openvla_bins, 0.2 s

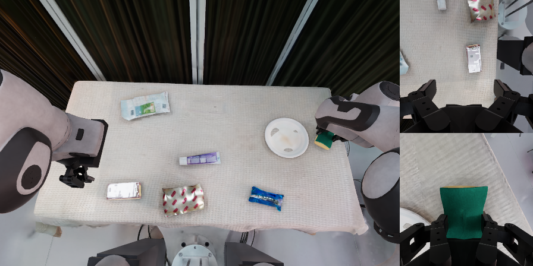R 503 10 880, 0 37 93, 86 48 -19, 44. L -267 71 559, 0 38 92, -6 92 -38, 85. Camera 859, 0 -37 -93

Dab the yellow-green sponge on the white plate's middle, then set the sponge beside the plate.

129 130 133 128 128 128 13 128 128 128 128 128 128 255
